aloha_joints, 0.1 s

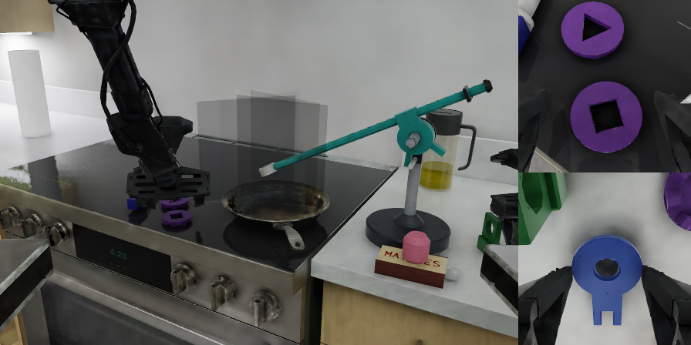R joints -21 42 19 2 28 -21, 352 -428 22, 0 0 -100, -4 -100 0, 51. L joints -20 53 8 -38 -28 22, 552 175 39, 78 4 -63, 5 -100 0, 77. Camera -290 7 397, 94 0 -33, 0 -100 0
[-0.348, 0.930, 0.148, -0.666, -0.493, 0.389, 0.99, -0.373, 0.733, 0.327, 0.030, 0.489, -0.361, 0.65]

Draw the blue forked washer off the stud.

[-0.348, 0.930, 0.148, -0.666, -0.493, 0.389, 1.00, -0.386, 0.742, 0.316, 0.032, 0.492, -0.368, 0.50]
